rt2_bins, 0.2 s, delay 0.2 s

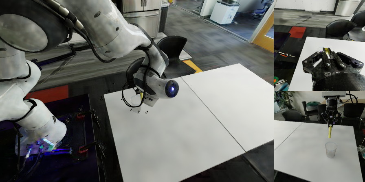R 531 91 258, -6 73 -68, 100 7 -1, 18. Camera 295 -441 849, 25 64 -72, 94 -35 1

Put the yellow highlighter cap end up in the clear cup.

0 125 133 130 135 128 127 254
